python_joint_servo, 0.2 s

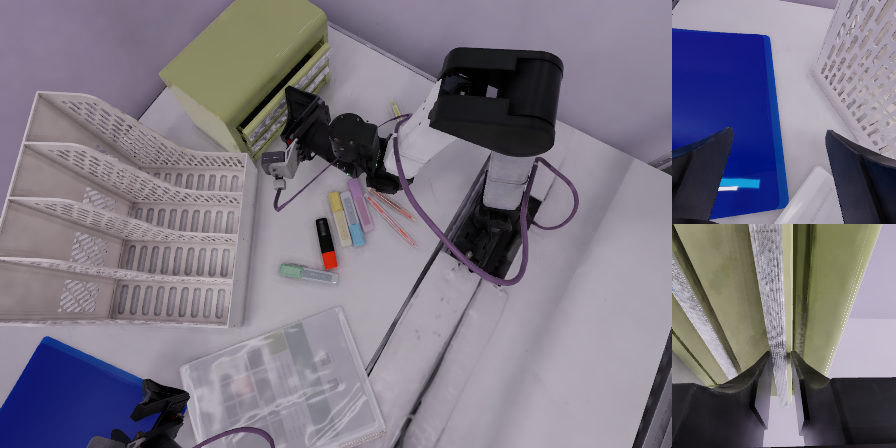R joints 17 108 31 71 22 -88, 442 -271 136, 99 -8 -10, 10 -1 100, 18. L joints 4 86 12 63 2 -7, 359 320 96, 98 2 -19, 5 -99 12, 87. Camera 150 21 736, 14 -21 -97, -85 -53 -1
right.servo_j([0.288, 1.880, 0.540, 1.238, 0.381, -1.537])
right.gripper.move(0.018)
left.servo_j([0.064, 1.495, 0.206, 1.101, 0.040, -0.117])
left.gripper.move(0.087)

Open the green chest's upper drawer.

right.servo_j([0.368, 1.765, 0.357, 1.293, 0.476, -1.527])
right.gripper.move(0.000)
